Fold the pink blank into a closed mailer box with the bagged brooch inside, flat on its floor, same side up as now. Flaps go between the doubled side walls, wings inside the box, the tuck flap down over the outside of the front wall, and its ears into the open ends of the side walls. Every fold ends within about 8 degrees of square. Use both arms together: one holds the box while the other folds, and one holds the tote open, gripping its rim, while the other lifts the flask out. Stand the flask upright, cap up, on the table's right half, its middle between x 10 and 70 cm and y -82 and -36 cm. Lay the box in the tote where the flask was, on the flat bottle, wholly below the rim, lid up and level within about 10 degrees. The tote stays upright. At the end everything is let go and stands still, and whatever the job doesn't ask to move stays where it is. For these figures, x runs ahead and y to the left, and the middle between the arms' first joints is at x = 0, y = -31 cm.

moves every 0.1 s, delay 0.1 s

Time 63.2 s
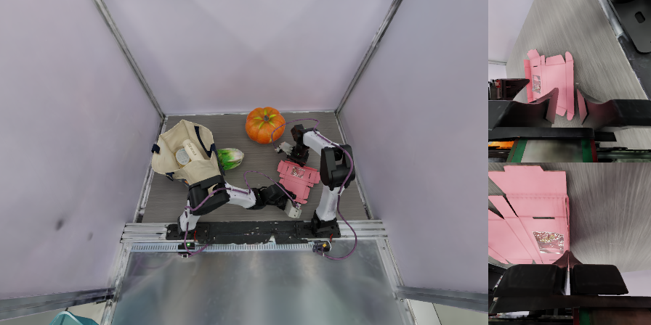C560 R571729374501600501540499592001 L552730328583555511471560426043

R499498503
R499498502
R499498502
R499499502
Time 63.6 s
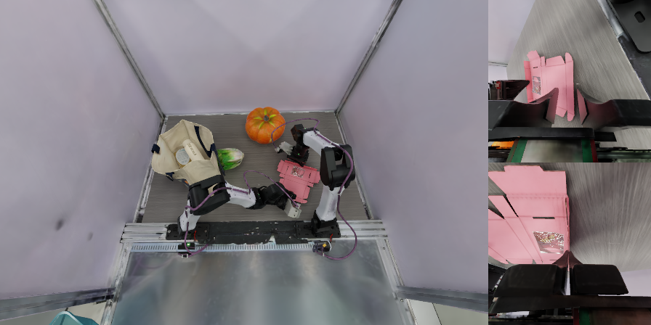C560 R571729375501600501540498592001 L552730328583554510470560426043

R499499502
R499499502
R499499502
R499499502
R499499502
hold
L500502500
L500504500
L500504500
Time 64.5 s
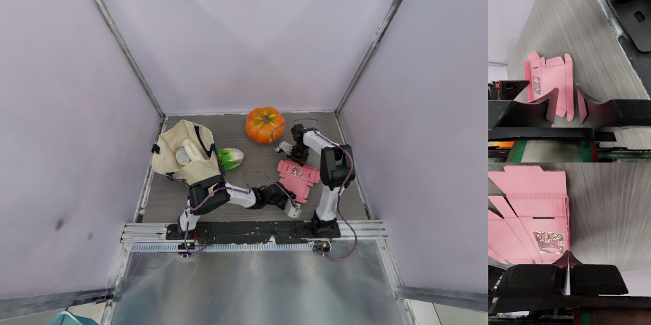C560 R571729375501600502540498592001 L552730328584554510470561426043

L499504500
L498504500
L498504500
L498505500
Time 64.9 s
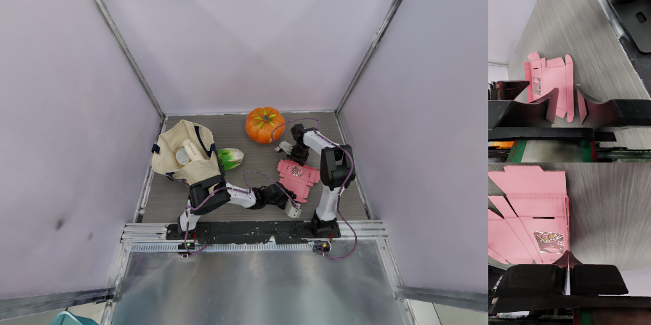C560 R571729375501600503540497592001 L553730329584553510470561426043

L498504500
L498505500
L497505499
L497504499
L497504499
L497504499
L497504499
L497504499
L497504499
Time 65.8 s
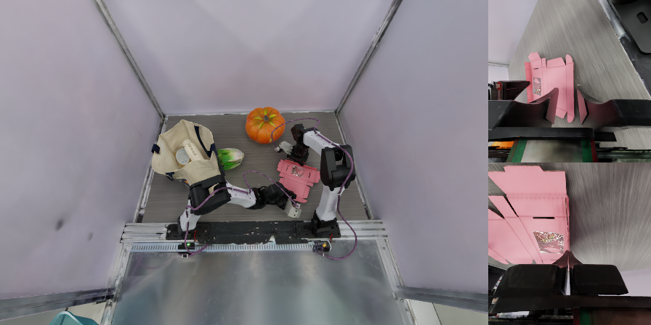C560 R571729375501600503540497592001 L553730329584553510471561427043

L497504499
L497504499
L498504499
L498504499
L498504499
L498504499
L498504499
L498504499
L498504499
L498504499
L498503499
R499497499498500496500 L498502500
R498494500496500491500 L498501499499499501500
R498494500496500492500 L498500499499498501500
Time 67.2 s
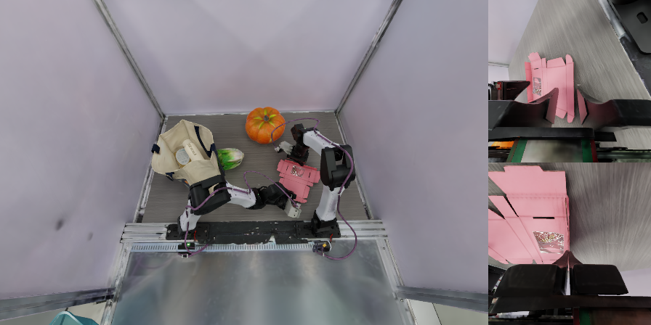C560 R571728375502600503540497592001 L553730329584553510471561427043

R501499499496501493499 L498498500499497501500
R506508494495502495500 L498497500499496501500
R507510492494502496500 L499496500499495501500
R506511494494502496500 L501496504499496501500
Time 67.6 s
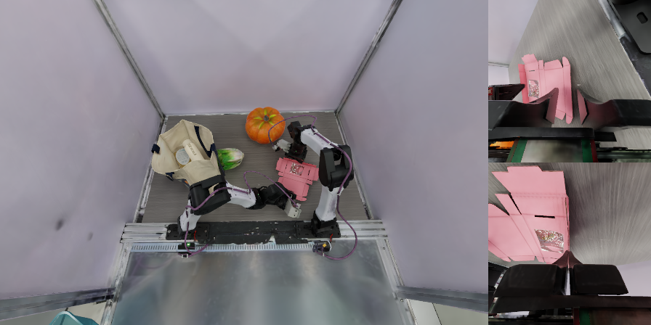C560 R569724377505600504538494592001 L553730329584553511471561427043

R506511494494502497500 L502496509499496501500
R505509495495502497500 L504496513499496501500
R503504498 L506496516499497501500
L506489517504497502500
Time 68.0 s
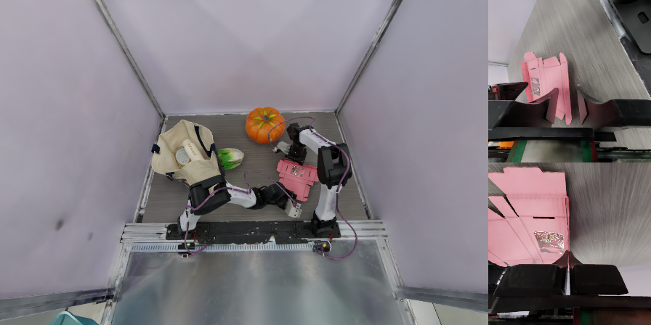C560 R570727375508600499539498592001 L553730329584554511471561426043

R501498501 L504482516508499503500
L503475513514501498500
L503467512519503491500
R500504500503500506500 L503464512519503487500
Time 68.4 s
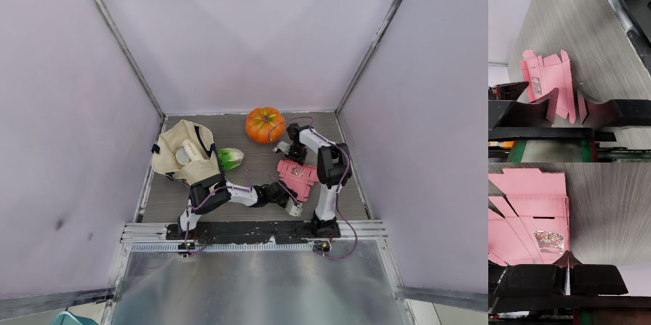C560 R570727375509600499539498592001 L553730331582556512467562429043

R501508500505500512500 L504462511519503485500
R501511499508499517500 L507459511518503483500
R501511499510499520500 L508457511517503482500
R498507500509497516499 L508454511519505479500
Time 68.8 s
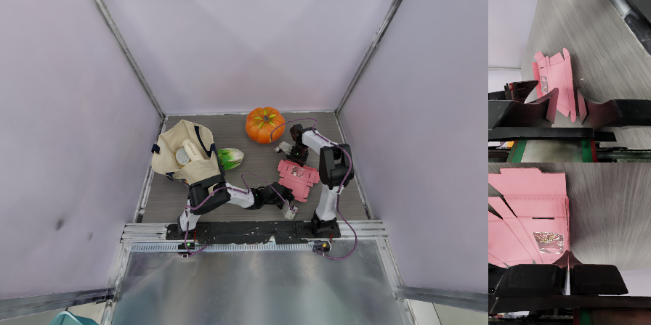C560 R572730374502600501542498591001 L551729332585551514467572440043

R494504504507496512499 L508451512521507476500
R492501505505495508499 L509456510518506478500
R492502504504496507499 L513460507514504480500
R492502503504496507499 L517463503510503482500
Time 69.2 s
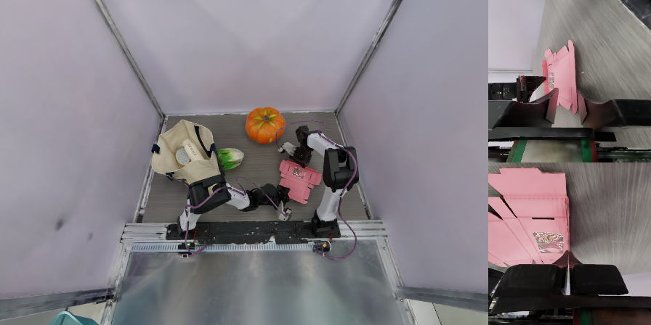C560 R573730374496600504543498590001 L548729333589543516469581450043

R492502504504496507499 L517464501508503483500
R492502504504496506499 L515467499506502485500
R492502504503497505499 L514469498505502486500
R493503504502498504499 L514472497505502486500
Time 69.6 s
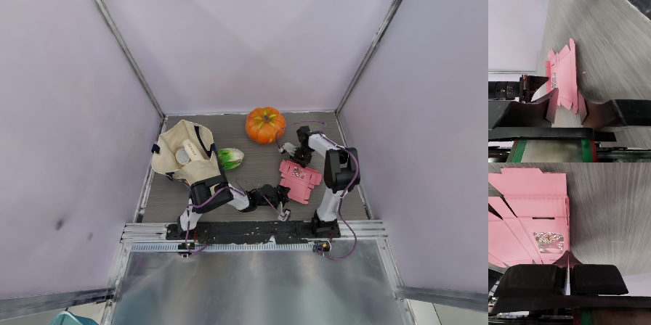C560 R573730373493600505541498591001 L549729334590540517472584453043

R493502504502499503499 L513475497505502487500
R494501504501500503499 L513476498504502487500
R496501503 L512476498504501489500
R497501502 L511476498503501490500
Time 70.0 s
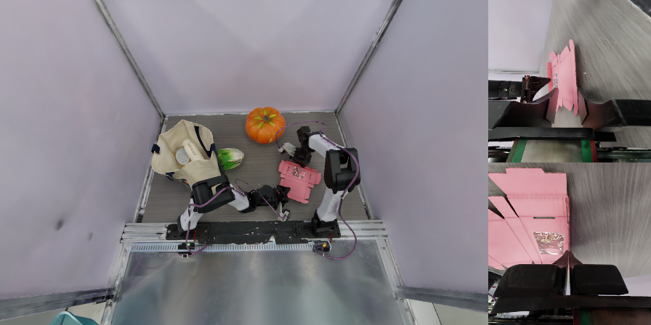C560 R572730374491599506539498592001 L549729334592536517474586455043

R497501502 L511476498503501491500
R497501502 L510476498503501491500
R497501502 L510476498503501491500
R497501502 L510476498503501491500
R497501502 L510477499503501491500
R497501502 L508479501502501492500
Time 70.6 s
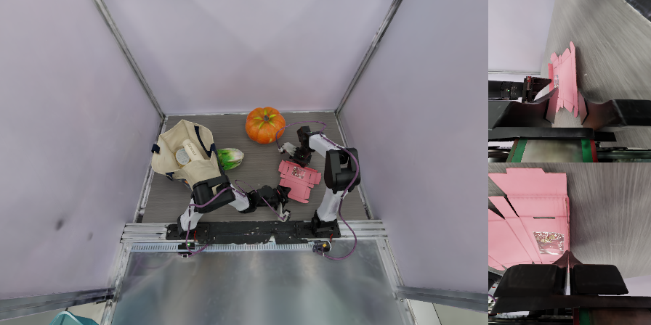C560 R572730374491599507539498592001 L550728333592535517476586456043

R497501501 L506483502502500493500
R497501501 L505487502501500495500
R497501501 L503491501501500497500
R497502501 L502494501
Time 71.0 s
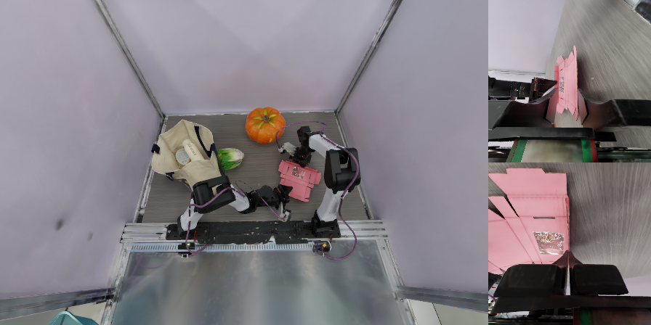C560 R572730374491599507539498592001 L551724333594529517480588458043

R497502501 L502496501
R497501501 L501497501
R497501501 L501497500
R497501501 L501497500
R497501501 L501497501
R498501501 L501497501
R498501501 L501497501
R498502501 L501497501
R498501501 L501497500
R498501500 L501498500
R498501500
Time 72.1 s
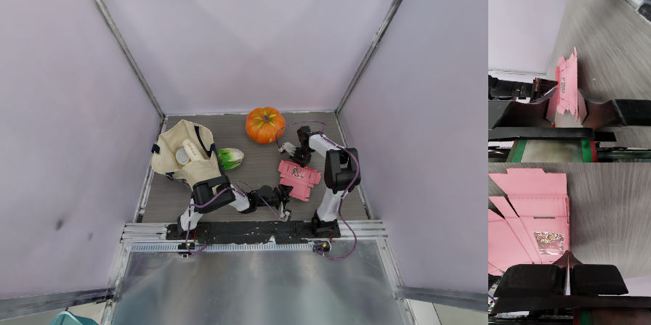C560 R572730374490599507539498592001 L552724334594528517481589458043

R498502500
R498501500 L502502505500500500496
R498501500 L504504509
R498501500 L505506512
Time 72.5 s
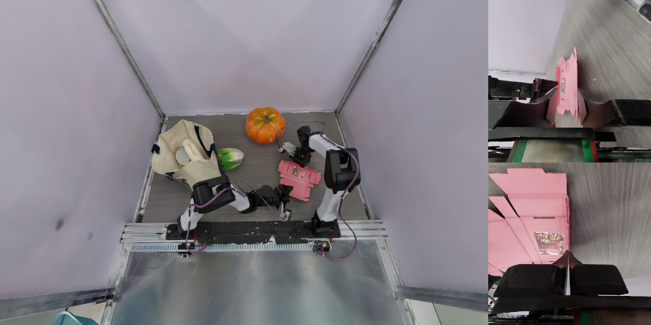C560 R572730374490599507539497592001 L552723334595528517481589458041

R498502500 L504510509
R498501500 L500517510
L499523510499500504500
L499526511499500504500
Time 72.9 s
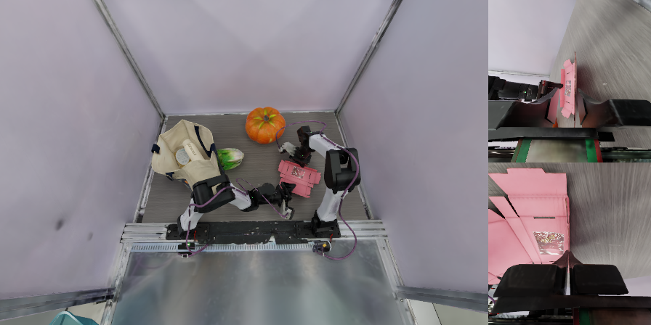C560 R572730374490599507539497592001 L555719335596524516484590459040

L499527513499499505500
R500502497 L498527515499499505500
R501502496498502499499 L498525512499499504500
R502502496498502499499 L498524507499500504485
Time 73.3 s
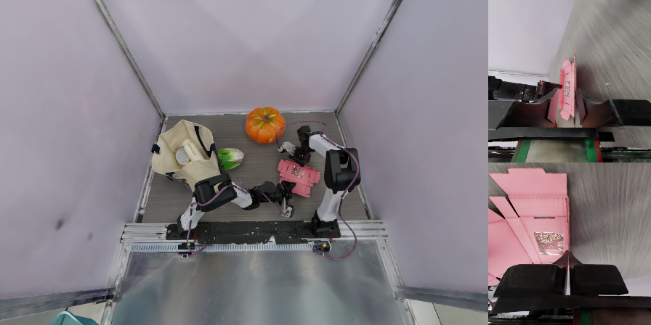C560 R571730375489599509539496592001 L556721338596525516484589458040

R502502496498502499499 L497523504499500504485
R502502496498502499499 L496522503499500504490
R501501496 L496520503499500504500
R502501496 L496520504499500504500
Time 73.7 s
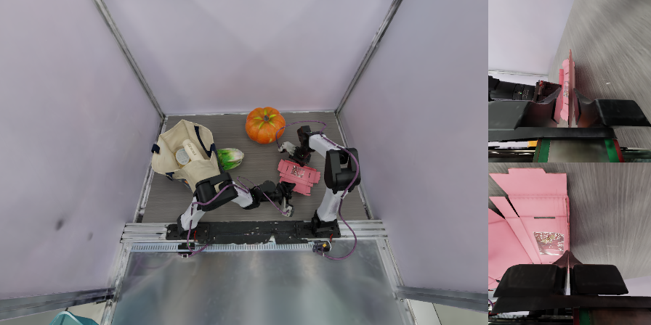C560 R571730375489599509539496592001 L556722338595525516484589458025

R502501496 L497518503500499503500
R502501496 L498512502500499502487
R502501496 L499504501500500501487
R502501496 L500498501501500499491
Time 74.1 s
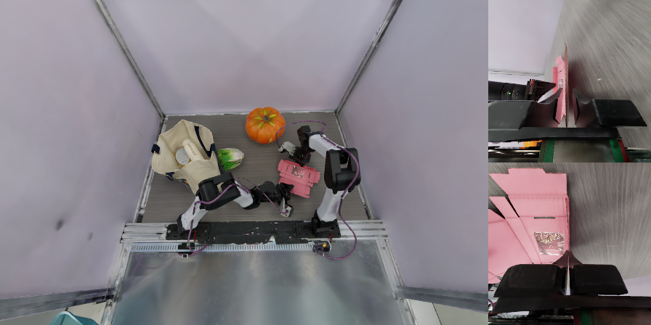C560 R571730375489599509539496592001 L555728339594529516480588457018

R502501496 L500496501
R502501496 L500496501
R502501497 L500496501
R502501497 L500497501500500499487
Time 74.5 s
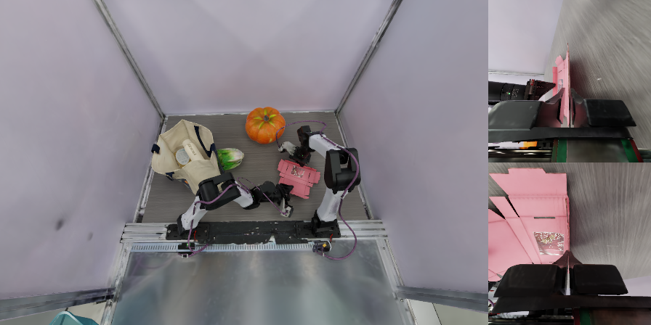C560 R571730375489599509540496592001 L555728339594529516480588457013

R502501498 L500497500500500499487
R501501498 L500497500500500499493
R501501498 L500497500
R501501498 L500497500
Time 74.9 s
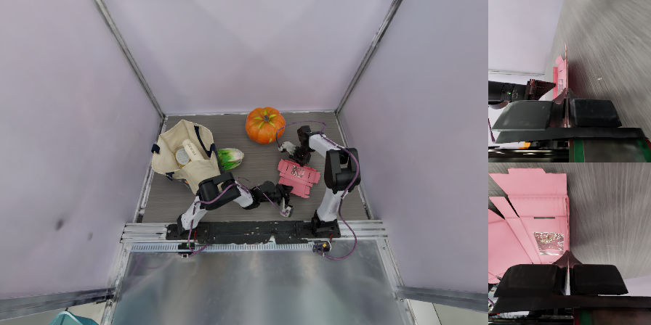C560 R571730375489599509540496592001 L555728339594529516480588457001

R502501498 L500497500
R502501498 L501498500
R502501498 L500498500
R502501498 L500498500
R502501498 L500498500
R501501498 L500498500
R501501498 L500498500
R501501498 L500498500
R502501498
R501501498
R501501498
R501501498
R501499498
R501497498
R501497498499500499514
R501497498499500499512
R501497498499500499510
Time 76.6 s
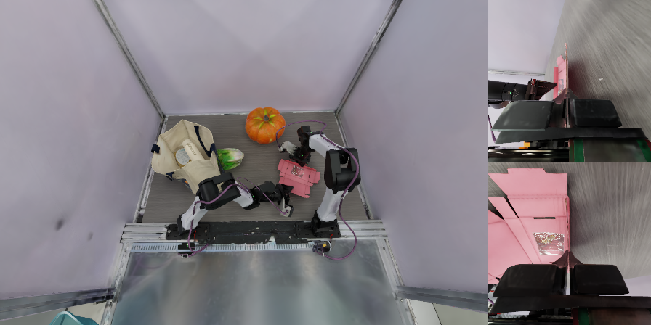C560 R571731375489599508541497591007 L555727339595528516481589457001

R501494503 L499502499
R501493504 L499503499
R501493504 L499503499
R501493504502499500512 L499503499
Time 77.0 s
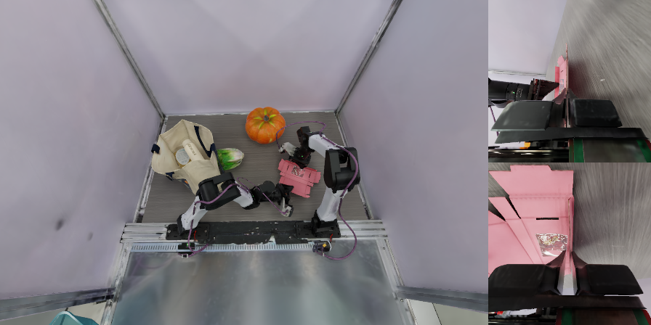C560 R572731374489599506541499591013 L555726339595527516482589458001

R501493505502499500512 L499503499
R500493505503498500509 L499503499
R499494507504498500500 L499503500
R499495507504499500500 L499503500
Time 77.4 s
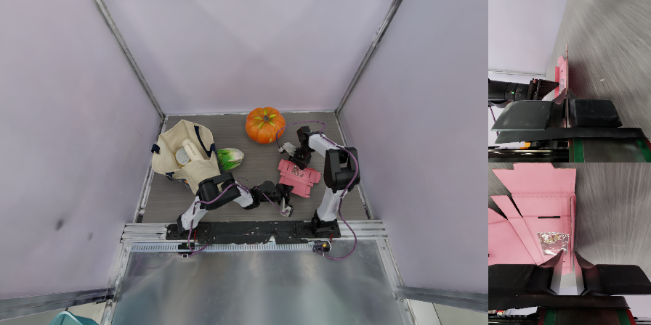C560 R572731373490599505541500591024 L555726339595527516482589458001

R500496506503499500500 L499503500
R500486506503499500500 L499503499
R500476506503499500500 L499502500
R500468504 L499502500
R501466499
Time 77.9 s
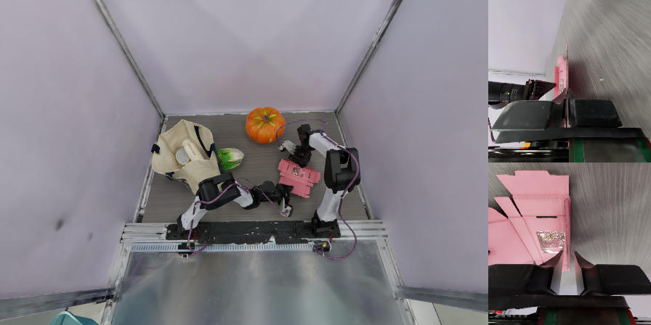C560 R571727376489599508541497591024 L555727339595528516481589457001

R501478493
R502491489497500499500
R503500485495507502500 L500495501497499501499
R505503484494514505500 L501491502495499502499
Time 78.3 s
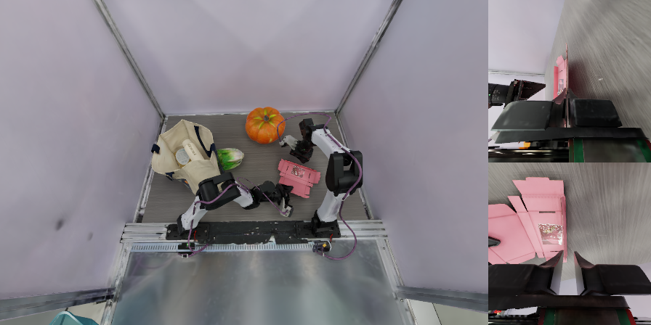C560 R571719377489599511540495591024 L555727339595528515480588457001

R506503481493521508500 L502486503492499503499
R506504478492525511500 L503483505490499503499
R504505475492528512500 L505482506489500503499
R501507472491528513500 L507481507488500502499
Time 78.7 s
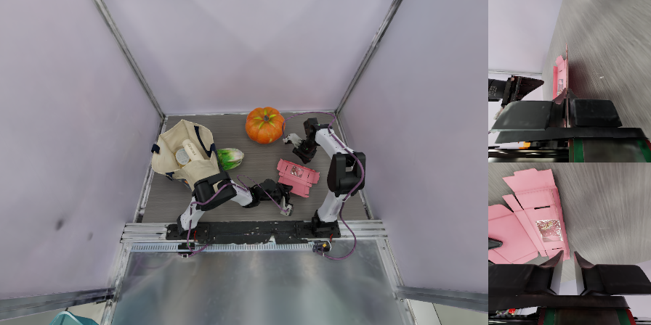C560 R574718375486598511554498584024 L554725339593533515477585453001

R499508472491528514505 L506486504490501501499
R499508474491528515505 L506491501492501500499
R499508475491529515505 L505495499495501500499
R498508477492529515500 L506495499496501499499
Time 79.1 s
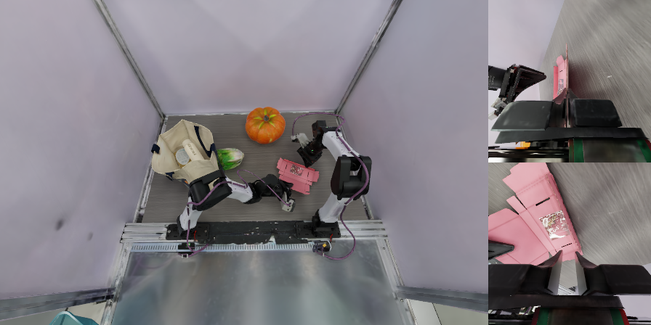C560 R576718369479597511573509568028 L554722341592537514475581448001

R497508477492528515500 L507492500497501498499
R497507479493528515500 L508490500497501497499
R497506481493528515500 L508490500498501496499
R497506482494528515500 L505493500499501497499
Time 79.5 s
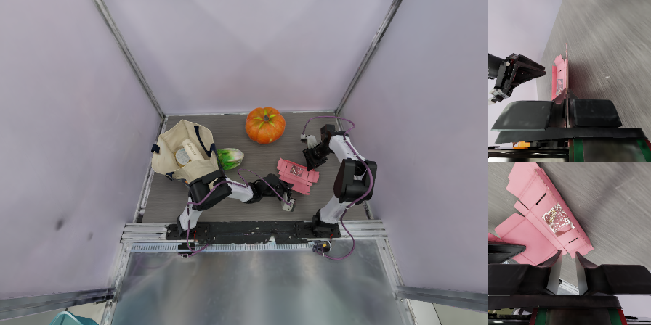C560 R578718363471595512586520546029 L555722341592538513474580446001

R497506482494528515500 L502497500
R497506482494528515500 L501498501
R497506484494528515505 L501498502
R497506484494528515505 L501498502
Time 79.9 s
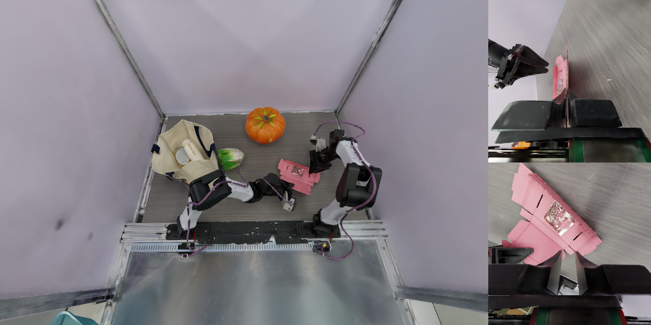C560 R580718359466592517593530522029 L555721340592537511475580445001

R497506484494528516505 L501498501
R497506484494528516500 L501498501
R497505485494527516500 L501498501
R496505486495527516500
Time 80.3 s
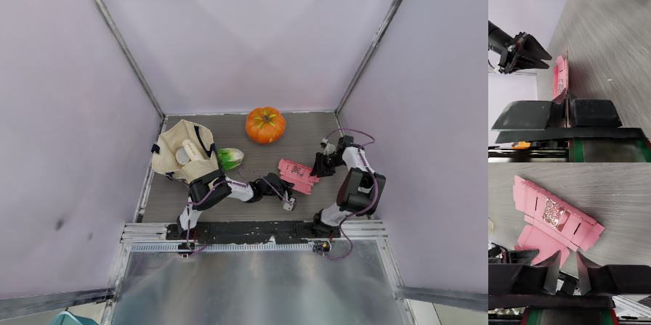C560 R582718354462590523592540496034 L556721340592537511475580445001

R496505486495527516500
R497505485495527516500
R496504487495525515500
R496504489496522514500
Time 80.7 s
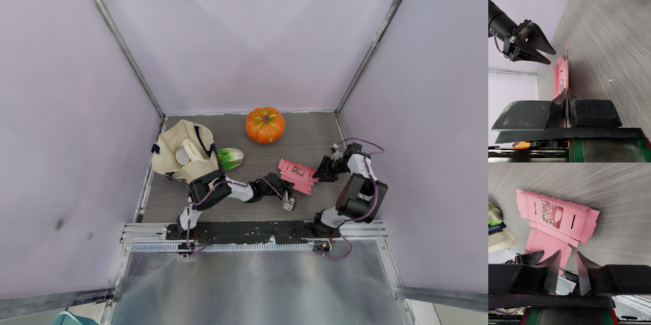C560 R584718350460586530583548472034 L556721341593536511476580445001

R493508493497515512500
R492511496497510510500
R492514498498505508500
R492516498498504507500
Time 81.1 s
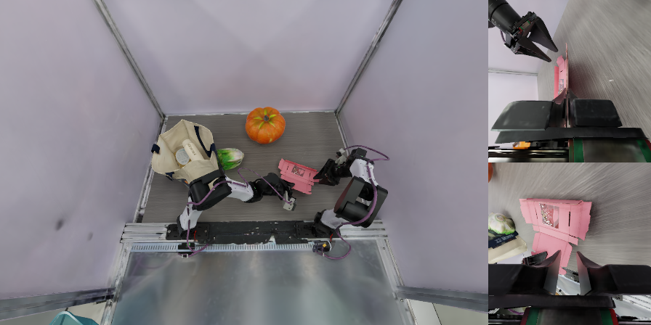C560 R585718348459585535575552460034 L556721341593536511476580445001

R493516497498503506500
R493514497498503506500
R493511497498502506500
R493510497497502506500
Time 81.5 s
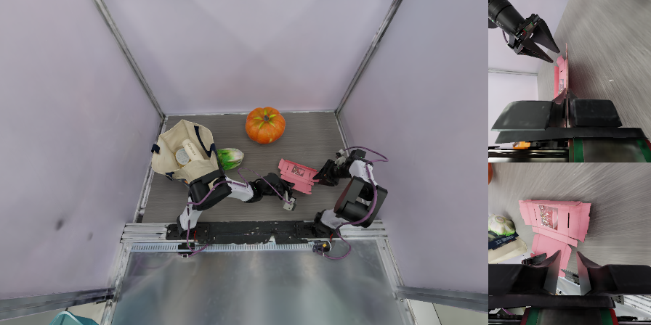C560 R585720349460584536575553460034 L556721341593536511476580445001

R493510496497502507500
R492510496497502507500
R493509496497502506500
R495505497498502504500
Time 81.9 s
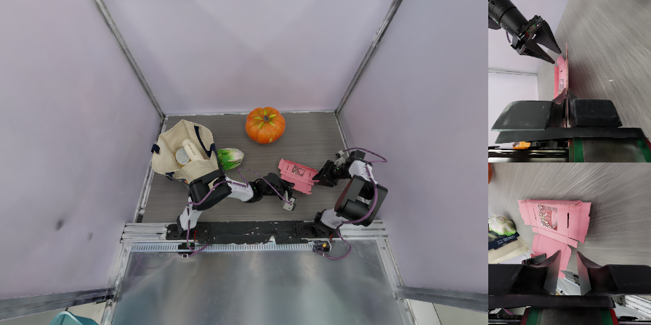C560 R584722348457583535573555459034 L556721341593536511476580445001

R498501500
hold
hold
hold
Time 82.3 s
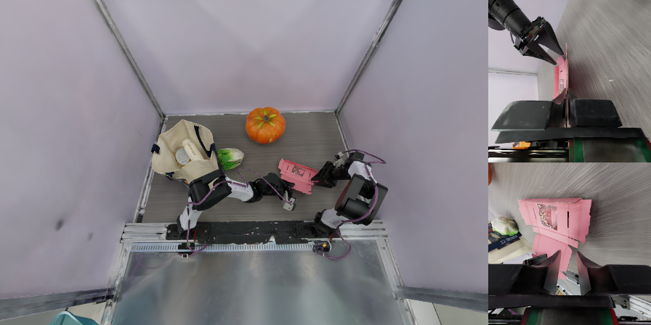C560 R583722348456583535571556457034 L556721341593536511476580445001

hold
R499510502500501499506
R498519505500502499506
R494523505
R491521507
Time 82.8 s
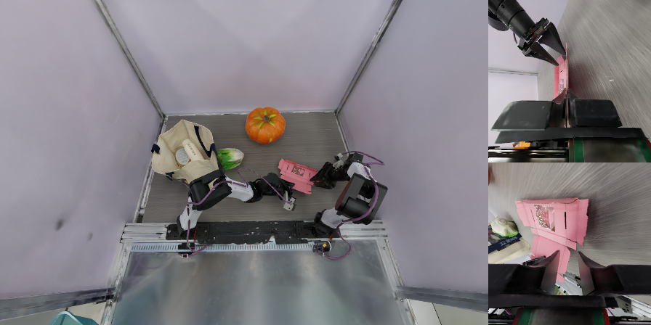C560 R582725348456582535569556455039 L556721341593536512476580445001

R491512509
R493506510502499497500
R499498508501499498486
R503494505501500498486
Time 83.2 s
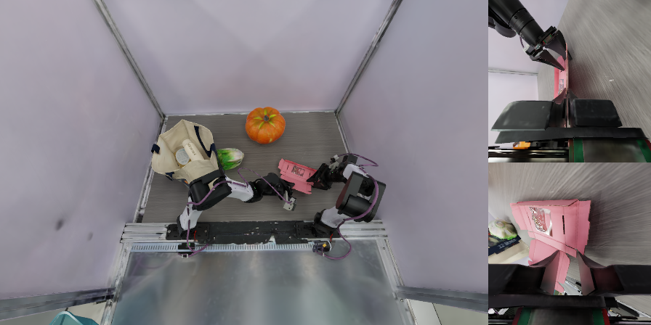C560 R579729349455582536569557455038 L556721341593536512476580445001

R504490504500499498481
R503487505500499498490
R502485507501499498485
R501485508501499497491
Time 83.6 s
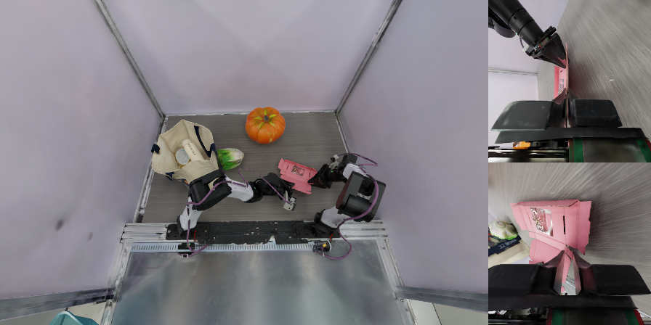C560 R579729349455582535569557455017 L556721341593536512476580445001

R501487507499498491492
R501489507496496484500
R502489507494495478492
R505490506492496474495
